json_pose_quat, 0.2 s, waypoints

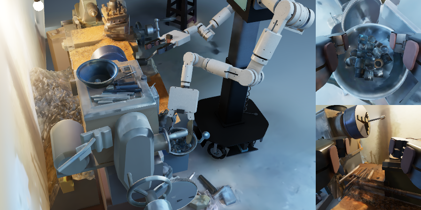R 553 -168 886, 90 43 3, 43 -88 -21, 101. L 613 519 754, 31 59 -74, 84 -54 -7, 102. Base. Head 0 35. Camera 1114 1805 2258, -21 -71 -67, -96 29 0
{"right": {"position": [0.553, -0.168, 0.886], "rotation": [0.233, -0.691, -0.081, -0.680], "gripper": 0.101}, "left": {"position": [0.613, 0.519, 0.754], "rotation": [0.201, -0.825, -0.437, -0.297], "gripper": 0.102}, "base": [0.000, 0.000, 0.000], "head": [0.000, 0.610]}

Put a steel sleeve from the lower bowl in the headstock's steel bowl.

{"left": {"position": [0.615, 0.519, 0.750], "rotation": [0.199, -0.825, -0.437, -0.297], "gripper": 0.063}, "base": [0.000, 0.000, -0.001]}
